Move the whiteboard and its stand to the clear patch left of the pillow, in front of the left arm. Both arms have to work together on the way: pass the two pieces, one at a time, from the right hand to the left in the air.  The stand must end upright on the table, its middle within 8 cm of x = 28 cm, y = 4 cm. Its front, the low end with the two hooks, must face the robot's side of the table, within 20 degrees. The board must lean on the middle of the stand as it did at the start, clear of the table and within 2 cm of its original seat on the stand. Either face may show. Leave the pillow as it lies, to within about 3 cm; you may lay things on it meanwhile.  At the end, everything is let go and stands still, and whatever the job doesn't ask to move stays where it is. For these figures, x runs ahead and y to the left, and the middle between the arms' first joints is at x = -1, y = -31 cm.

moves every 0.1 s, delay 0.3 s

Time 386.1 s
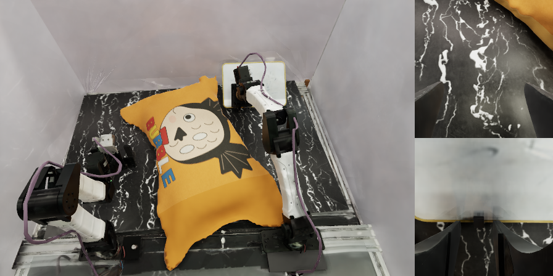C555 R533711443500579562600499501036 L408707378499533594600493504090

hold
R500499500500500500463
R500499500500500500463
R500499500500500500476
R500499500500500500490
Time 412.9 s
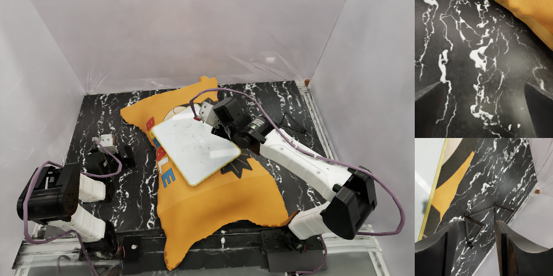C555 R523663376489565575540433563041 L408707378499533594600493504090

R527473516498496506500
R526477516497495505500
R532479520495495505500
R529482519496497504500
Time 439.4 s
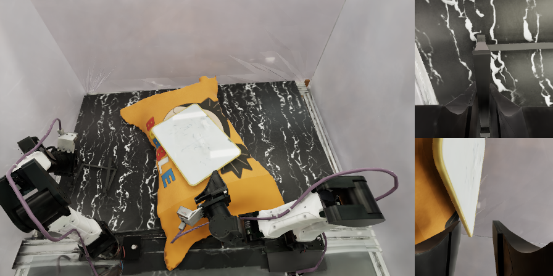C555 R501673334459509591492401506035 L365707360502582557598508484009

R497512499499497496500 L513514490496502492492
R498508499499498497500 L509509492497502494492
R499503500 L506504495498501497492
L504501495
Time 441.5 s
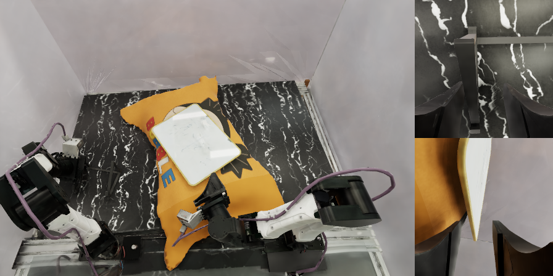C555 R500677333456512589487401506035 L371712356512584552598497482042

R499500502 L492484499503500503500
R498501505 L492472489502500502500
R497501506 L493466483
R495501507 L500454484505504503500
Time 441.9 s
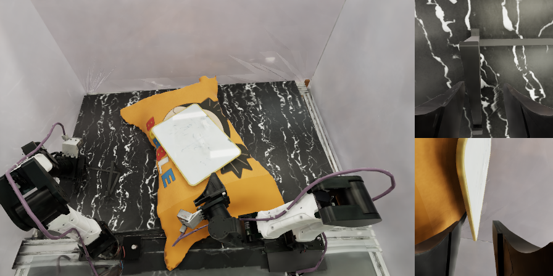C555 R500677333456511589487401506035 L370712356511584553598498482042

R493502508 L510450488508509503500
R492503507 L517457490508511501500
R491502508501498498500 L525458497511515501500
R490501509 L530459503513518501500
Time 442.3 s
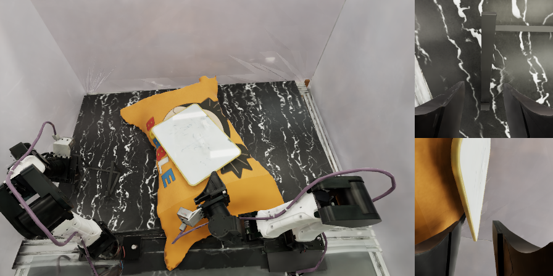C555 R500677334457511590489401507035 L367704352507583555599502485042

R491500507 L526469504511515501500
R490500508 L529466507513517502500
R489500508 L531463509514518502500
R490500507 L528470508512516502500
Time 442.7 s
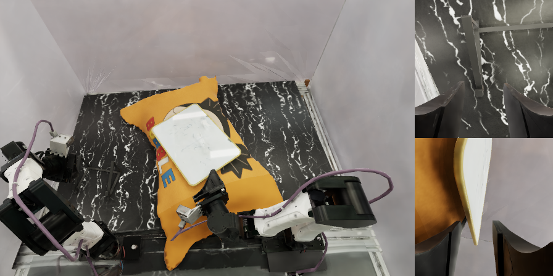C555 R499677336458511590488401507035 L371694350509579561597506477042

R490500508 L530465509514517502500
R488498508502498500500 L531462510515518503500
R489497507 L527468508512515502500
R488498508 L530463509514517503500
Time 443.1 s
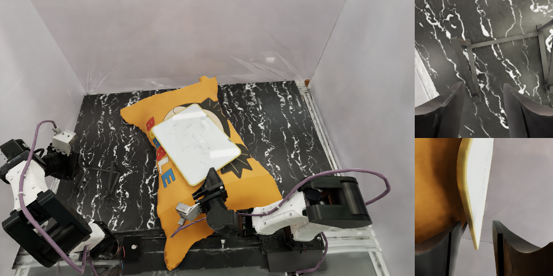C555 R499678339458512590487401507035 L377686352515573567593512466042

R488496509 L532460509516518503500
R489496508 L527467507513515502500
R488496509 L530463508514517502500
R487498509 L532461508515518502500
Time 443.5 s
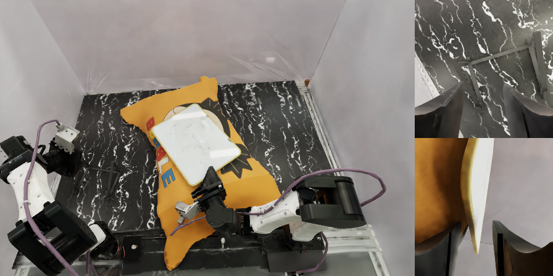C555 R498679340458511590486401506035 L384678354521565573587521456042

R487498508 L528468506512515502500
R488498506 L529466506514516502500
R490499503 L527467504513515502500
R491499502 L527467505513515502500
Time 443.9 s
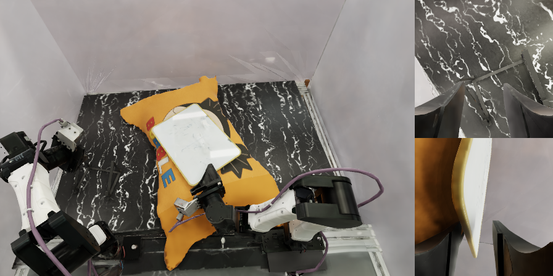C555 R497679343459510590487401505035 L390670357528557577580530448042

R491499502 L522473504510512501500
R491499502 L521476503509511501500
R492499502 L518478502509510501500
R494499501 L518478502509510501500
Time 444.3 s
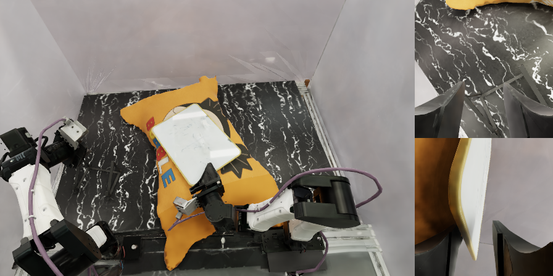C555 R497679343458510590487401505035 L395663359535551579574537443042

R497499501 L517477502509510502500
L516477503508509502500
L515478503508509502500
L514480502507508501500
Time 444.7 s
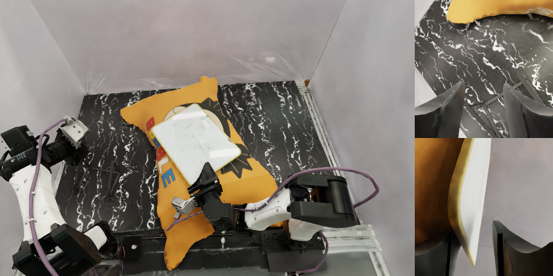C555 R495678344457510590486401505035 L398660360539547579570540441042

L514481502507508501500
L512483501507507501500
L511485501506506501500
L509486500505505501500
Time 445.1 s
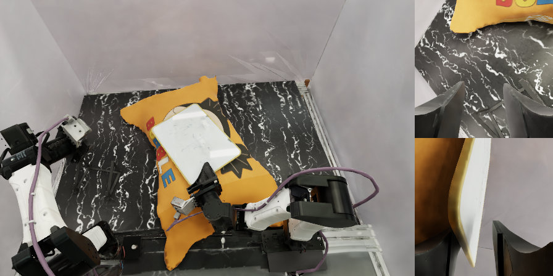C555 R494678344456510589486401505035 L400657361542545579567544440042

L508487500505505501500
L508488501505504501500
L508488501505504501500
L507489500504504501500
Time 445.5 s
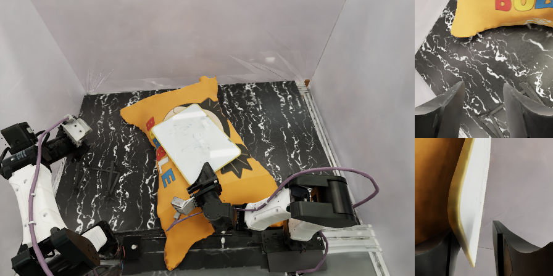C555 R494678344456510589486401505035 L401656361543544579566545439042

L504492501503503500500
L501496501
hold
L499503500
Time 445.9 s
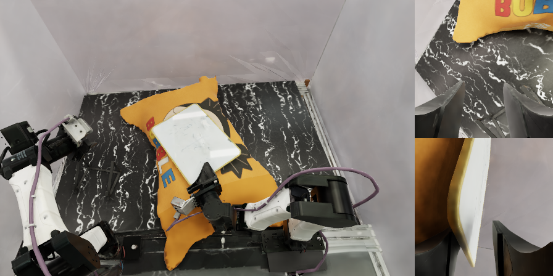C555 R494678344456510589486401505035 L403654361545542579564547439042

L499504500
L499504500
L499504500
L499503500
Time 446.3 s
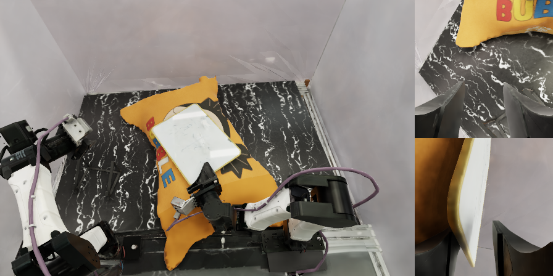C555 R494678344456510589486401505035 L404652361547540579562549439042

L499503499
L500502499
L500502499
L501502499
R500500500500500499464
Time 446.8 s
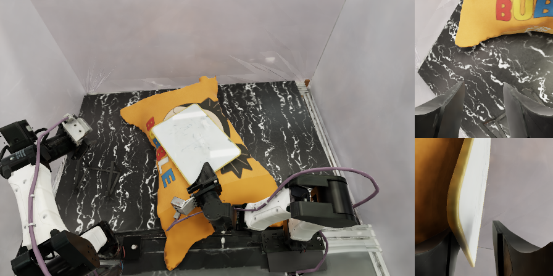C555 R494678344456510589486401505035 L404652361547540579562548438042

R500500500500500499464
R500500499500500499476
R501502499500500498494
R501503499500500498494
R501503499500500498494
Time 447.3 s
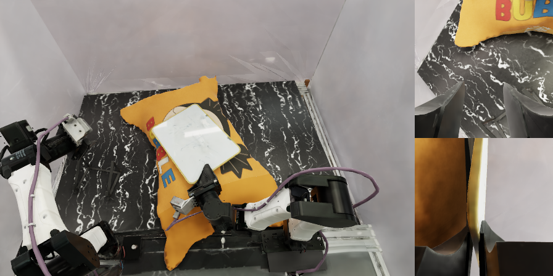C555 R494678344456509589488401504006 L404652361547540579562548438042

R501503499
R501503500
R501496500 L514499500503503501500
R501489501 L530497500507507502500
R501487501 L533496500508508503500
R501477504499498500494 L536492502511508503500
R501468506499496502494 L533489506513507504500
R500467507499495503495 L527493507511505503500
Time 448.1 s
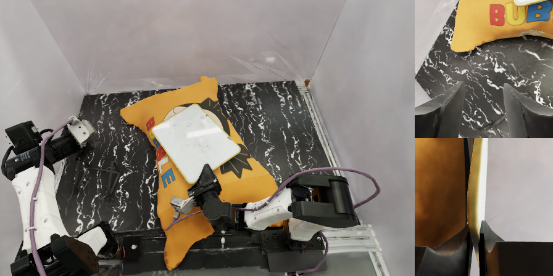C555 R494677344456510589486401505006 L410653361551539576558549436042

R500462510499492505495 L531491508512505503500
R498458513498489507495 L531489509513505503500
R496458513499489508495 L527490509512504502500
R498458521499486510495 L530488509513505502500
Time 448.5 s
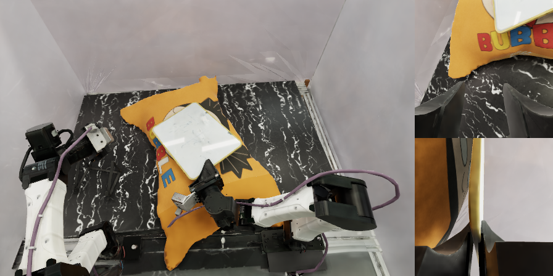C555 R495672345454513588484402506006 L423652360560534573548557434042

R498463529499482511495 L530487510514504502500
R498470528499482510495 L527488510513503502500
R498469530499479512495 L531487509513504502500
R492465528500475514495 L531485510515503501500
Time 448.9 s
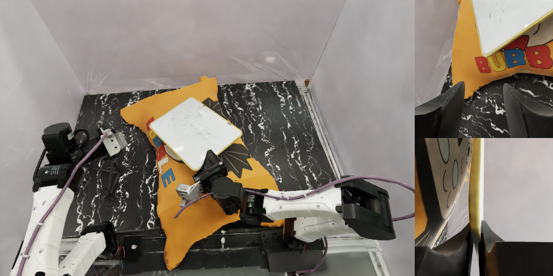C555 R497665351447516583484402509006 L434651360567529569539564434042

R487462523502474515495 L526486511513502501500
R489455527504474517495 L531487510514504501500
R487454528505472517495 L532485512514504501500
R485453524506473516495 L529487512514503501500
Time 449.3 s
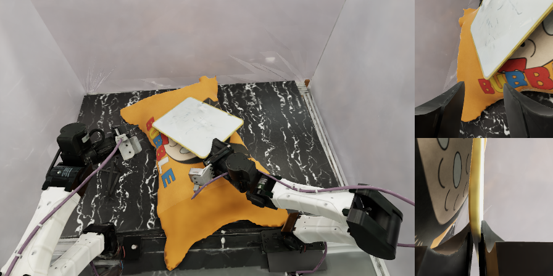C555 R502667364438523575485403518006 L446650361573525564530572438042

R487452528507473516495 L533488511514505501500
R487451527507472516495 L533487512516505501500
R486450523509473516495 L529485511516504501500
R490449526509473516495 L534483511517505501500
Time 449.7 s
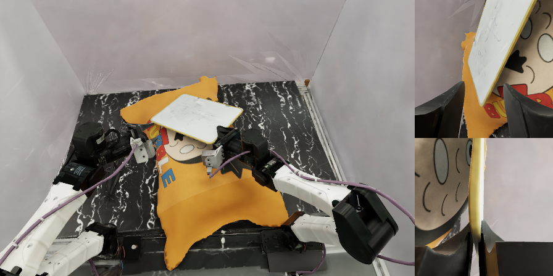C555 R505666376427524564489403524006 L458648361579521558523577441042

R492448527510472516495 L536482513518505501500
R491446524511474515495 L532481513517505500500
R495447527511474514495 L534477517519506499500
R496449525510473514495 L536470520521506498500
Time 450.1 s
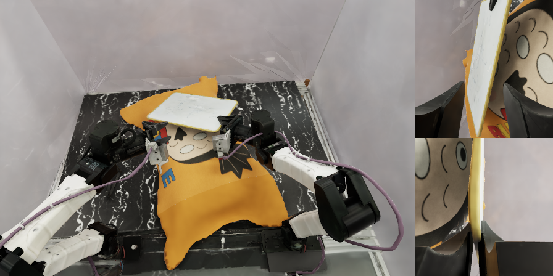C555 R506665386415521549493405530006 L468650362583520552514582445042

R495452521510474512495 L534466519521506497500
R496460510511481509495 L538468520521507497500
R494466495511486506495 L535470520520507497500
R492469488511489504495 L535470521520507497500
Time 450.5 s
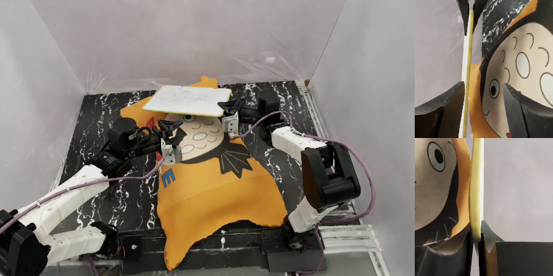C555 R506660399406512533499405532006 L479652366587520545506586450042

R493470490511492504495 L526472515516506496500
R494471493511494503495 L522472511515505496500
R494472495511495503495 L519471509514505496500
R496474496510496503495 L521472510514505496500
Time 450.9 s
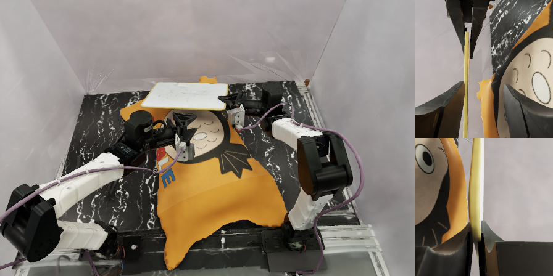C555 R507658402403508524500405532006 L488652371589518541500591458042

R497477497509498502495 L520475510512505496500
R499484498506499501495 L516478509511504496500
R500490499504500501495 L514478507510503496500
R501493499 L513477506510503496500
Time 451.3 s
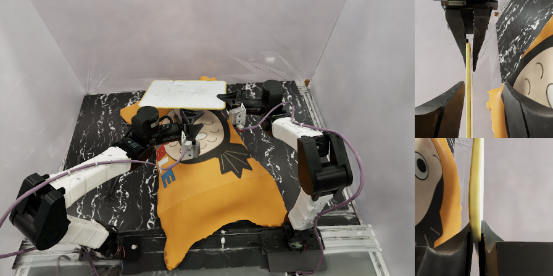C555 R506655401402505521501404529006 L493650373591516537498593464042

R501495500 L514477506510503496500
R501498500 L514478507510503496500
L511479506509502496500
R501503501 L508479505508501496500
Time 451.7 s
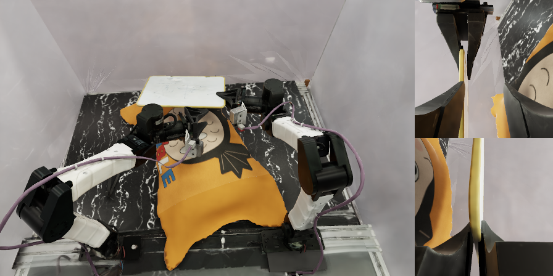C555 R505651400402502519502403523006 L497651375593516534495595468042

R501504501 L506478504507501495500
R501504501 L505478503507501495500
R501504501 L505478503507501495500
R501504501 L504479504506500496500
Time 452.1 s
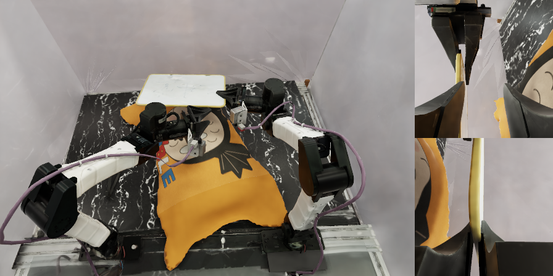C555 R505650400402502519502402522006 L499651376593516533494595470042

R500504501 L504482504506500496500
R500504501 L502487502504500497500
R500503500 L501496501
R500503500
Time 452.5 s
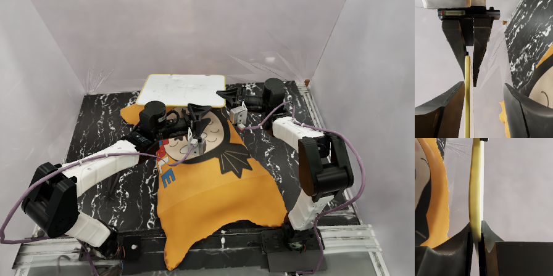C555 R505650400402502519502402522006 L500648377594513532496596472042

R501503501 L500503500
R500503500 L500503500
R500503500 L500503500
R500503500 L500503500
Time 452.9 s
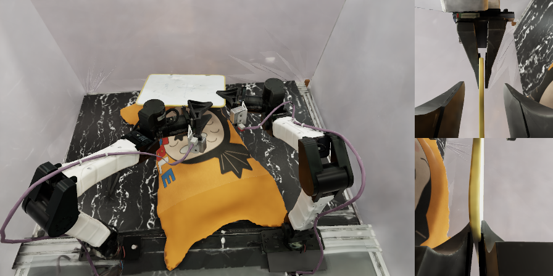C555 R505650400402502519502402522006 L500645377594509533499597477042

R500503500 L499502500
R500503500 L499502500
R500503500 L499502500
R500503500 L499502500
R500503500 L500502500
R500503500 L499502500
R500502500 L499502500
R500502500 L501503507
R500502500 L503504515
R500502500 L504504520
L505501521
L501498519
L499494513
L499494511
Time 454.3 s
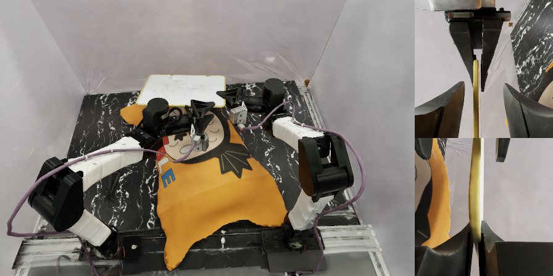C555 R505651400402502519502403523006 L502647379594511532498597475042

L500495510
L500496512
L500497514
L499496514
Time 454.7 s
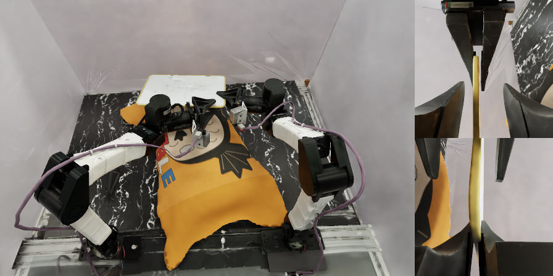C555 R505651400402502519502403523006 L503648383594511532497597474042

L499495511
L498495508
R499500498 L497496507
R499500497 L496496507
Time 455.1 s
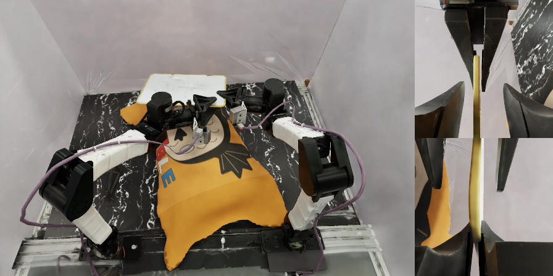C555 R505651401402502521503403523006 L504648386594511531497597474042

R499500497 L496496507
R499500497 L496496507
R499500497 L497496507
R499500497 L496497506
R498500497 L496499505
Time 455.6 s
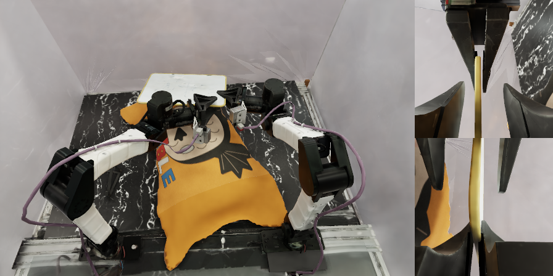C555 R506651401402502522503403523006 L504648386595510530497597475042

R498500497 L497500504
R498500497 L497500504
R498500497 L497500504
R498500497 L498500503
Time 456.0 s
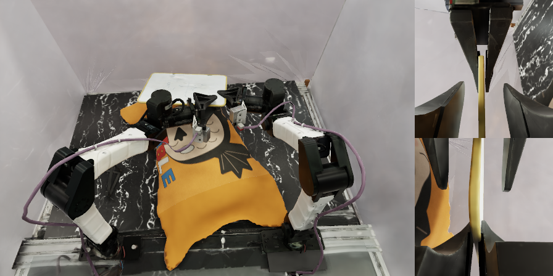C555 R506651401402502522503403523006 L504647387595510530498597475042

R498500497 L498500503
R498500497 L498500503
R498500497 L498500503
R498500497 L499500502
R498500497 L499500502
R498500497
R498500497
R498500498
R498500498 L500500500500500499460
R499500498 L500500500500500499460
R499500498 L501500499500500499471
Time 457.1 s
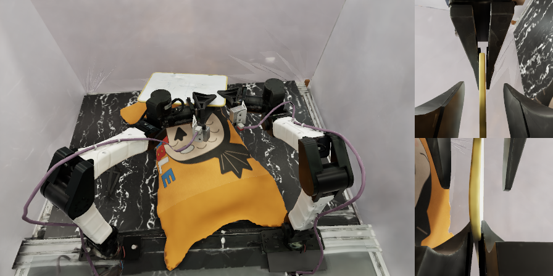C555 R506651401402502522503403523006 L503647388595510531498597476042

R499500499 L501500498500500499495
R498500499 L501501498500500499495
R499500499 L501500499500500499495
R499500499
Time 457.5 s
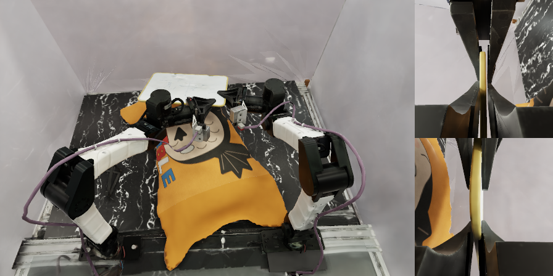C555 R506651401402502521503403524006 L503647388594510532498597476006

R499500499
hold
hold
hold
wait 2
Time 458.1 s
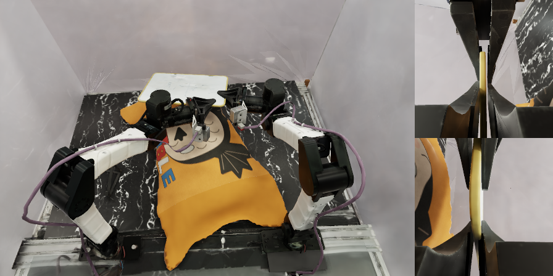C555 R506651401402502521503403524006 L503647388594509532498597476006

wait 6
R499499499500500500531
R499499499500500500531
R500500501499501500527
R510505515494510499500 L502495494503503501495
R514507521493514499500 L502491491505505500495
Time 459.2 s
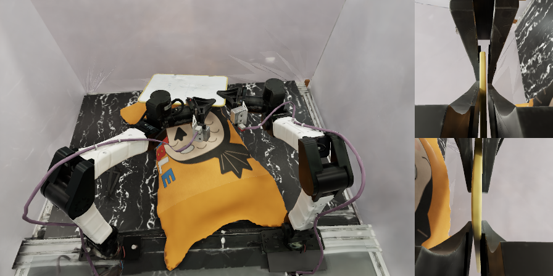C555 R504650398401502515502402521021 L503648389594509533500597474006

R514507522493515499500 L502490491505505500495
R513506521494514499500 L502491491505505500495
R521503517496513499500 L501491492504504500495
R526501511497511500500 L500492494503503500495
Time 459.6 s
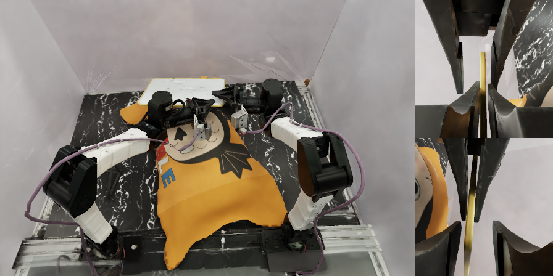C555 R502649395400501507500402518035 L502649390593511536500596471006

R528498506499508500500 L499492496
R520498502500506500500 L499492497
R514501500499504500500 L499493499
R510504498 L499495500
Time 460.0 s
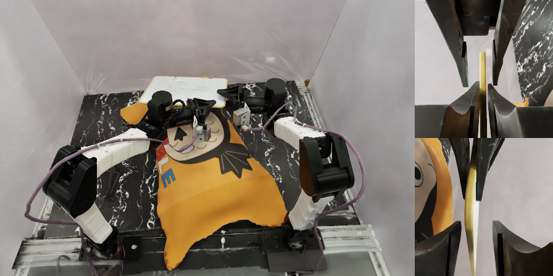C555 R507650398401502515501403522035 L503649389594510532498597474006

R511506498 L499498501
R512505498
R511504498
R510503497
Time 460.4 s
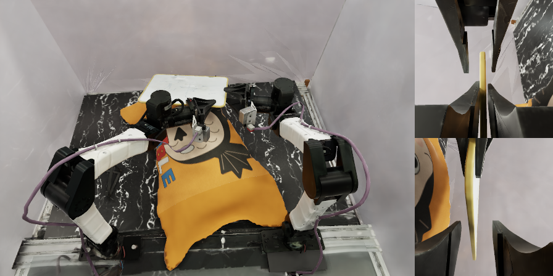C555 R512649399402502518502402522035 L503647388594510531498597475006

R509503497
R507503498
R505503499
R502504499
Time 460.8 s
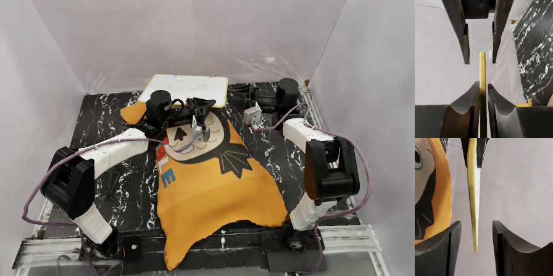C555 R515649398402502519502403523035 L503647388594510531498597475006

R502504500
R501504500
R501503501
R501503501
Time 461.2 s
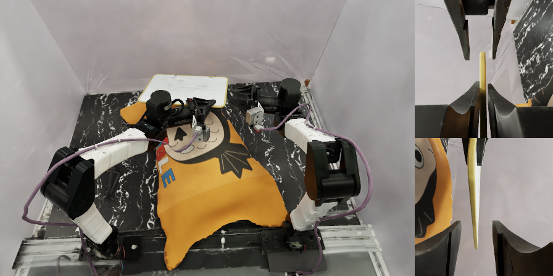C555 R517649398402502518502403523035 L503647388594510531498597475006

R501501502
R501501502
R501500502
R501500502
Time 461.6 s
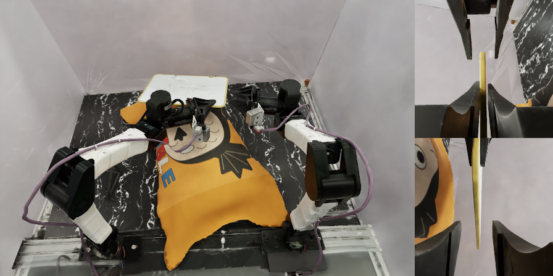C555 R517650397402502518502403524035 L503647388594510531498597475006

hold
hold
hold
hold
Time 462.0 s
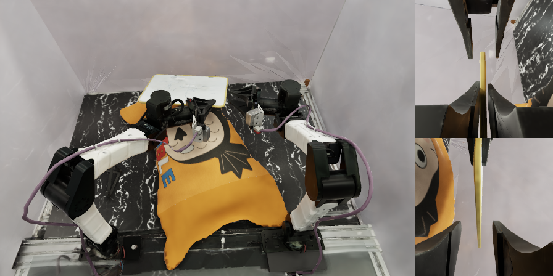C555 R517651397402503519502403524035 L503647388594510532498597475006

hold
L495500501499497500495
L489500501498495500495
L478500501497491500495
L469501500495488500495
L458505499493483500495
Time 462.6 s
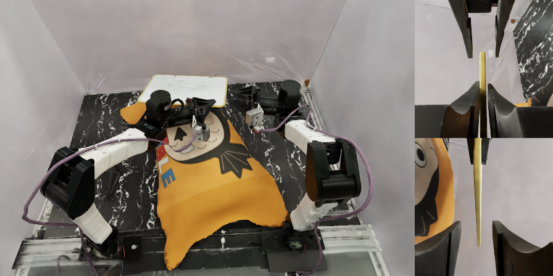C555 R517651397402503519502403524035 L503647388594510532499597475006

L453510500490481501495
L465514501491485501495
L464517502490484501495
L462521502489482501495
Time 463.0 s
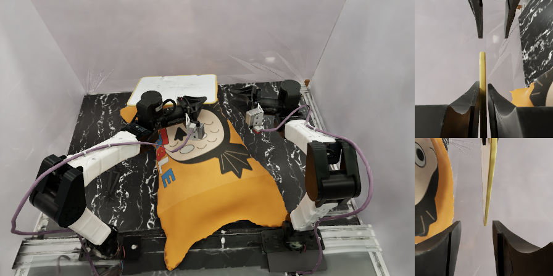C555 R517650397402503519502403523035 L494644388590508543504596473006

L468524500489485502495
L462521501489483501495
L458518502490481500495
L465520501490484500495
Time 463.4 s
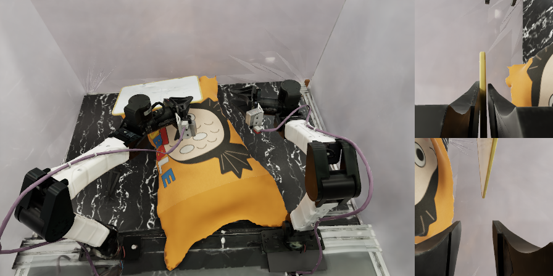C555 R517650397402502519502403523035 L485643388583509554509595470006

L461522501489482500495
L459522502489480499495
L466525501489483499495
L460526501489481499495
